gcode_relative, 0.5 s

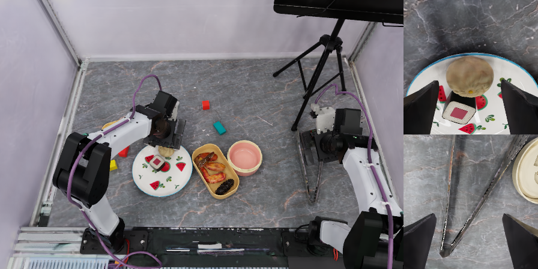R 254 -330 99, 50 5 -87, 22 -97 7, 84. L 315 165 48, 33 -7 -94, -20 -98 0, 74. Camera -169 7 969, 49 3 -87, 1 -100 -3

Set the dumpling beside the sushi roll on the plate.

T2 G91 G1 X-0.4 Y-0.2 Z-2.7 A0.0 B0.0 C0.0 S73.6
